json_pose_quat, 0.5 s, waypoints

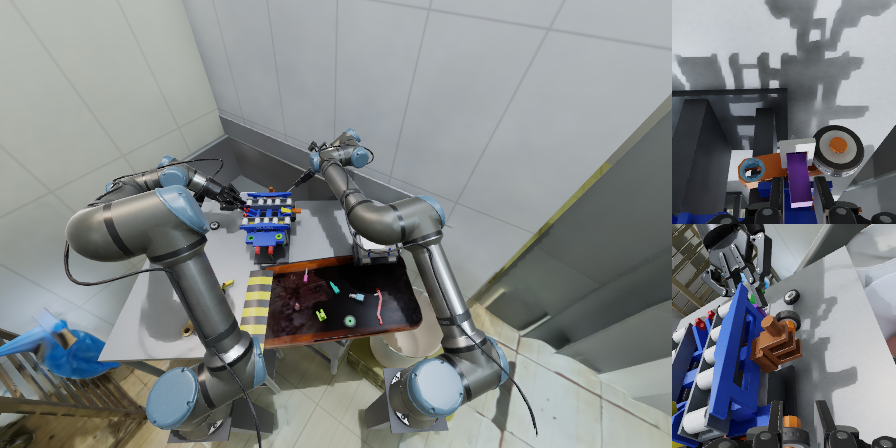R 775 70 173, -32 79 -53, 86 0 -52, 24. L 682 290 136, 2 -70 -71, 100 2 1, 23. Camera -92 -51 951, 63 -4 -77, -4 -100 2
{"right": {"position": [0.775, 0.070, 0.173], "rotation": [0.470, -0.695, -0.530, -0.128], "gripper": 0.024}, "left": {"position": [0.682, 0.290, 0.136], "rotation": [0.273, 0.650, 0.658, -0.265], "gripper": 0.023}}

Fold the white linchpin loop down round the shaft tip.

{"left": {"position": [0.682, 0.307, 0.153], "gripper": 0.034}}
